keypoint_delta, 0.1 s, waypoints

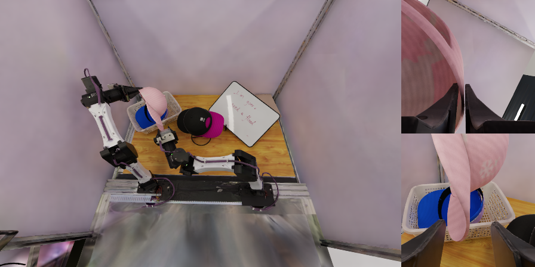R -191 620 393, -38 -22 90, 92 -2 38, 43. L -308 514 564, 68 26 68, -9 -89 44, 4. Camera 953, -1 86 51, 100 2 0

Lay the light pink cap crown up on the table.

R493500519499504499490502498 L500501500500503497499495501
